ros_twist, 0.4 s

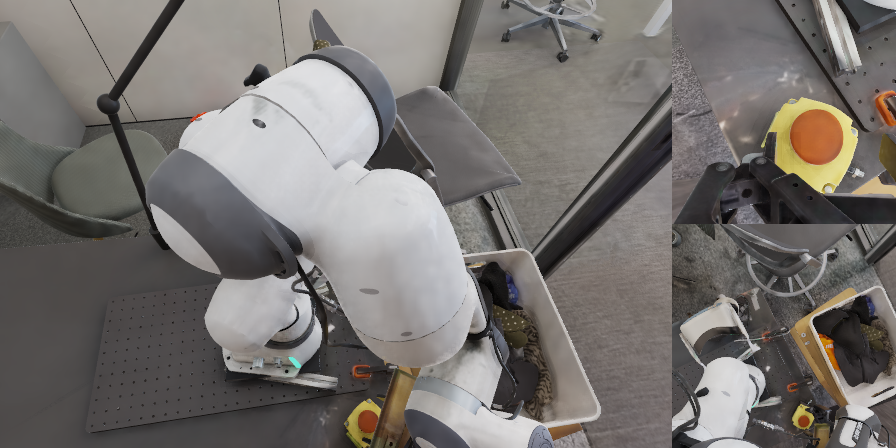R 159 -189 208, -48 27 -83, 47 88 2, 76. Camera 76 -287 1028, 5 56 -83, 100 -9 0

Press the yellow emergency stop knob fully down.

twist: {linear: {x: -0.004, y: -0.002, z: 0.007}, angular: {x: -0.02, y: -0.07, z: 0.51}}
gripper: {position: 0.017}
